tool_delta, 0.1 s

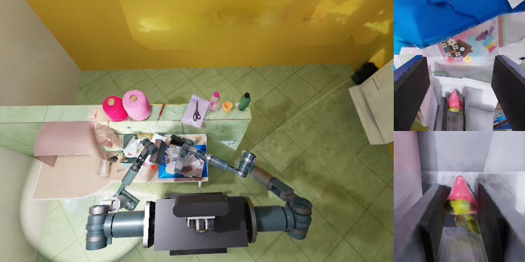R -124 1346 333, -19 98 3, 20 0 98, 22. L -215 1313 360, 25 97 -5, 21 0 98, 45. Camera 1379, 0 92 39, 100 0 0

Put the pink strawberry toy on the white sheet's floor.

R500500500500500500499 L500500500500500500499
